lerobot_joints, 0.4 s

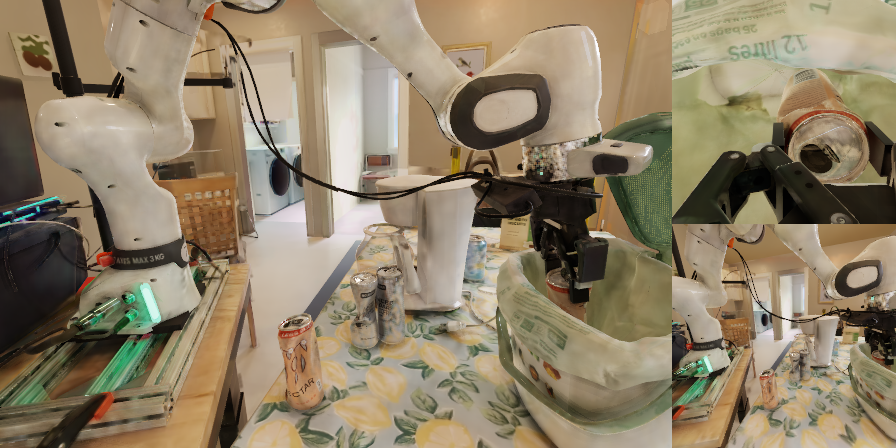R joints -24 32 5 -103 -2 146 -5, 659 -230 192, 18 -3 -98, 21 98 1, 60. Camera 276 -625 426, 11 96 -27, 99 -13 -5
{"j1.pos": -24.4, "j2.pos": 32.3, "j3.pos": 5.0, "j4.pos": -103.2, "j5.pos": -2.3, "j6.pos": 146.2, "j7.pos": -5.3, "grip.pos": 68}

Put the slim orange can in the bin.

{"j1.pos": -24.5, "j2.pos": 33.5, "j3.pos": 4.7, "j4.pos": -104.9, "j5.pos": -3.2, "j6.pos": 150.8, "j7.pos": -5.8, "grip.pos": 68}
